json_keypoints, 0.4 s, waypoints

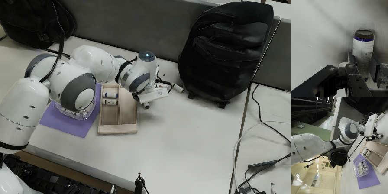R 657 -227 15, 4 4 -100, -61 80 0, 23. Camera -114 -504 1147, 56 20 -80, 33 -94 0
{"arm": {"points": [651.8, -231.5, 135.2, 669.6, -244.3, 15.3, 643.7, -210.2, 15.4]}}

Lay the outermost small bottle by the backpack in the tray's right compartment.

{"arm": {"points": [645.0, -228.7, 174.1, 656.3, -232.4, 54.2, 643.7, -215.8, 54.3]}}
